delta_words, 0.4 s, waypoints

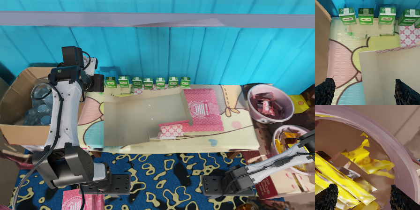R 741 783 280, -4 100 0, 54 2 -84, 56. L -252 590 487, 0 82 57, 100 0 -1, 64. Camera 854, 1 83 55, 100 -1 0

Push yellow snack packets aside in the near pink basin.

R left 25 up 20 away 15 tipaway 1 ccw 38 tipright 1 close 1 L right 0 tipaway 1 open 1
